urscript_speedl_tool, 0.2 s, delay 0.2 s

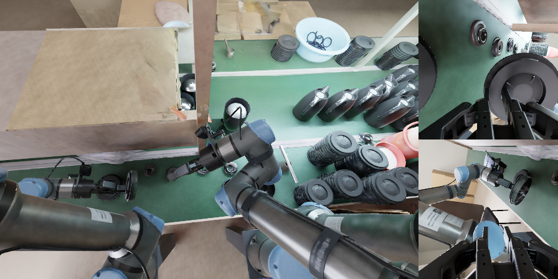R -83 547 112, -84 43 -32, 32 88 34, 26. L -340 793 103, 88 47 7, 45 -88 18, 22. Camera 896, 5 91 40, 100 -5 0

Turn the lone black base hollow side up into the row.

speedl(in_tool([0.000, 0.000, 0.000, 0.00, 0.00, 0.00]), a=5) # right
rq_move(178) # right
speedl(in_tool([-0.099, 0.150, 0.213, -1.02, -0.11, -0.65]), a=5) # left
rq_move(255) # left
